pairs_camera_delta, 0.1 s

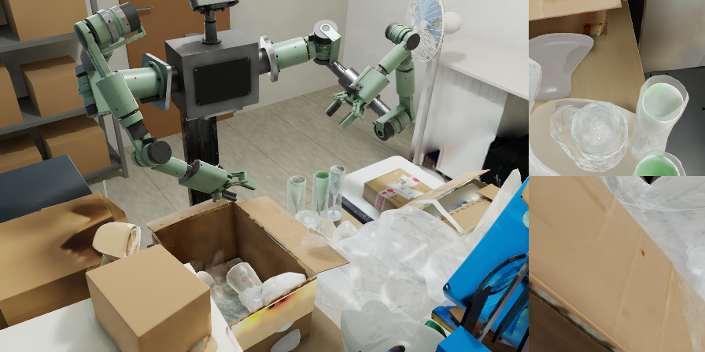R -56 47 1454, 74 29 61, 67 -41 -62, 72. L 218 -173 1571, -69 72 11, -41 -51 75, 73. Camera 1188, 0 -83 -56

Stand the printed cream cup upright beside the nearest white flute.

R: position x=-13 y=+5 z=-43 rotation rx=-4.5 ry=+0.7 rz=+1.5 grip=+1 | L: position x=+0 y=+0 z=+0 grip=+3
